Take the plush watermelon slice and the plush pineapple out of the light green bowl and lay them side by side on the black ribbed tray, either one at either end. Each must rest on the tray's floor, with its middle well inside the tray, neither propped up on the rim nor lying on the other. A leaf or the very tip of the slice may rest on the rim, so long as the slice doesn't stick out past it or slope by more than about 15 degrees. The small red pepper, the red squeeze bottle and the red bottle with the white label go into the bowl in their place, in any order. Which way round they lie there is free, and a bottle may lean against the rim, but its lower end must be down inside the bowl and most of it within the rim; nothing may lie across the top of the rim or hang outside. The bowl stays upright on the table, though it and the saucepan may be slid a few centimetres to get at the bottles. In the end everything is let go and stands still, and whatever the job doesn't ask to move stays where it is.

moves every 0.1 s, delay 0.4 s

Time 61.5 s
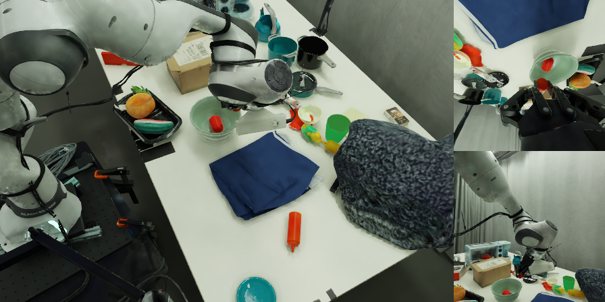C554 R508701432476583550405489472030e430582364

R477517489492501501490
R483515490493501501490
R487513491494500501490
R489512492495500500490
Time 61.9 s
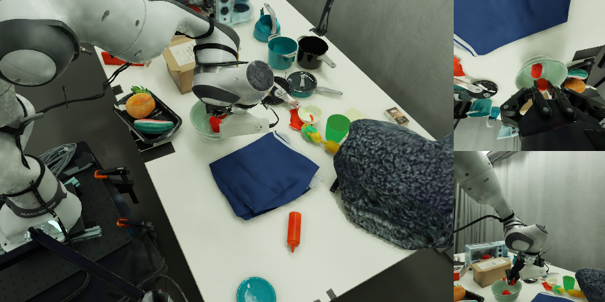C554 R497709431474586543405485473030e427580366

R491512493495500500490
R491512493495500500490
R492510494496500501490
R493511495496500501490
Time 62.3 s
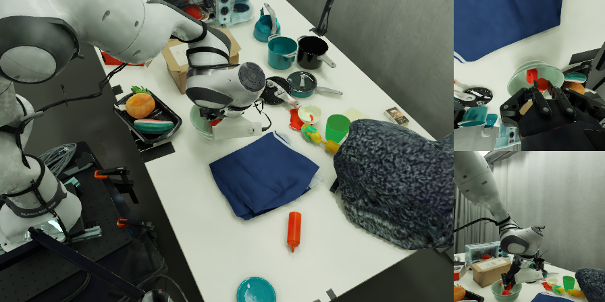C554 R494712430473588540405483474030e426580366

R495512495497500501490
R496511496497500501514
R496510496497500501512
R497508497498500500512
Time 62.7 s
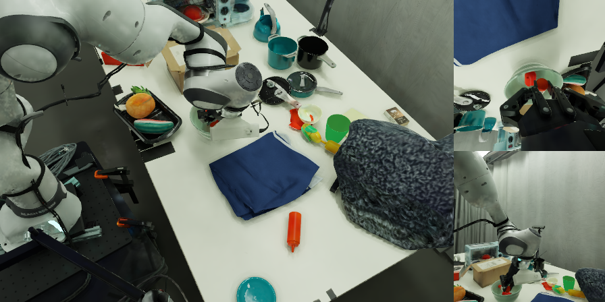C554 R492714429473589537405482474030e427580367

R497507497498500500507
R497506497
R496506497
R497505498
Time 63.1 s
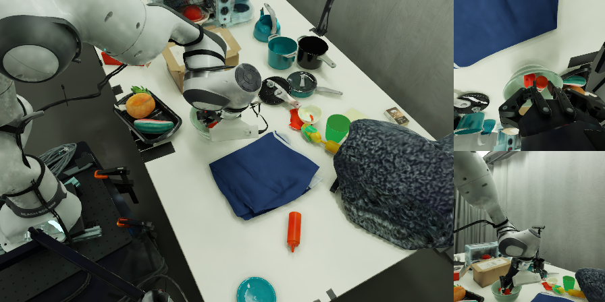C554 R492715429473589536405482475042e427580367

R498504499
R499502499
hold
hold
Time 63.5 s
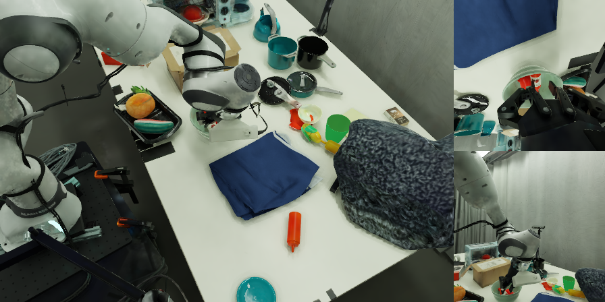C554 R492716428473590535405481475042e427580367

hold
hold
hold
hold
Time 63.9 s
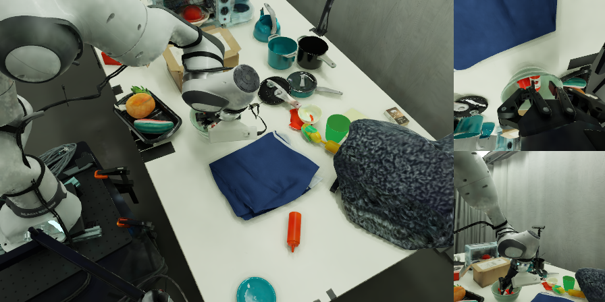C554 R491717428473590535405481475042e427580367

R504488498499501500500
R508478496498502499500
R516471486496504498500
R522468476495504498500
R523469471495504499500
R523477465495504499519
R524485463496505500519
R524491460496505500516
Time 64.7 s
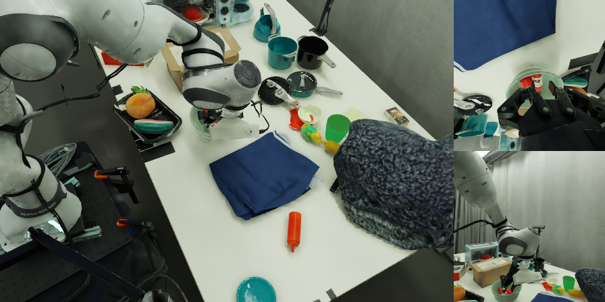C554 R495714426476591533404483478042e426580367

R516494471497503501507
R517495471497503501500
R519497470497503501500
R524498465496504500500
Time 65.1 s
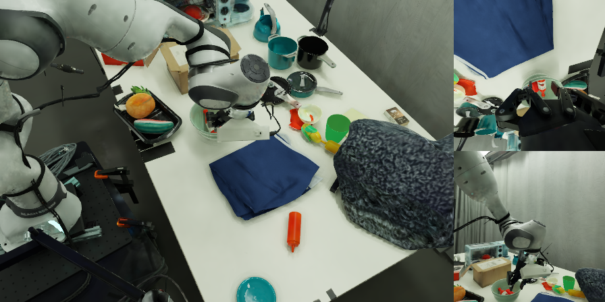C554 R504708414482594528402485485061e423578365

R519499473497503501500
R520500471497503501500
R522501470497503501500
R525501465497504501500
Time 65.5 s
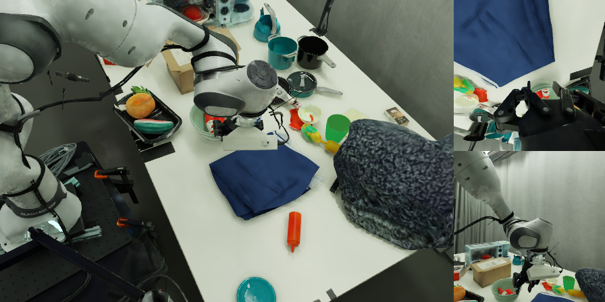C554 R510708405485596525401487489060e424578364

R520501473498503501500
R521502471498504501500
R523502470497504501500
R526502465496504500500
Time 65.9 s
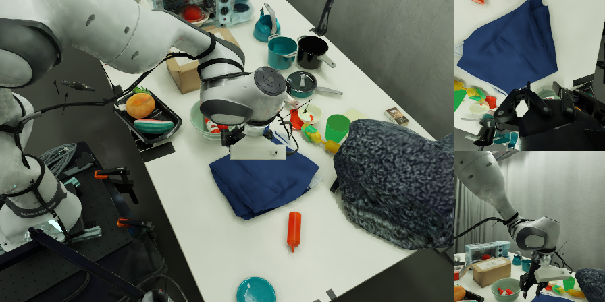C554 R515708396487597522401489493060e425579362

R521502473497503501500
R522502471497503501500
R523503469497504501500
R527503464496504500500
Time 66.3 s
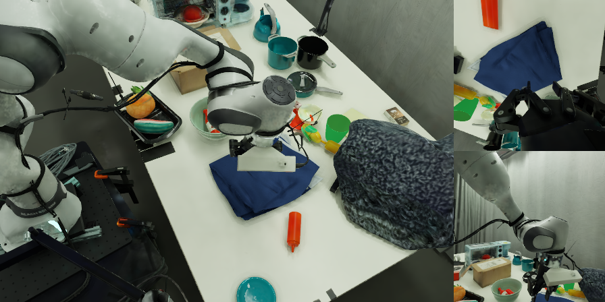C554 R521708387490598518400491498060e428580361

R521502472498503501500
R522503471497504501500
R523503469497504501500
R526503464496504501500
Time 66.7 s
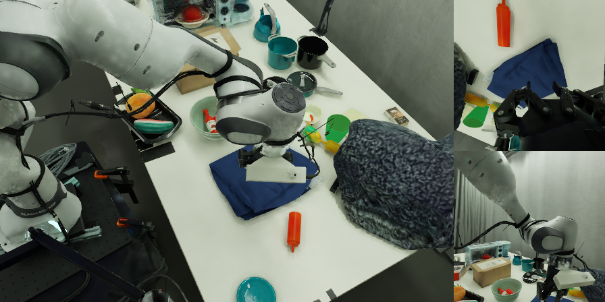C554 R529708376494599514400493502060e431582359

R521503472498503501500
R522504470497504501500
R523505468497504501500
R526505464496504500500
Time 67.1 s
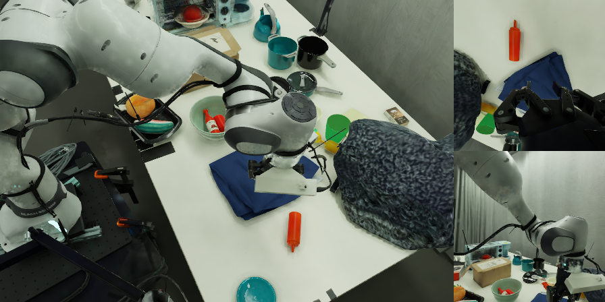C554 R535709368496599510400495506060e434584358

R521505472497503501500
R519508474498503501500
R517510477498503501500
R516511479498503501500
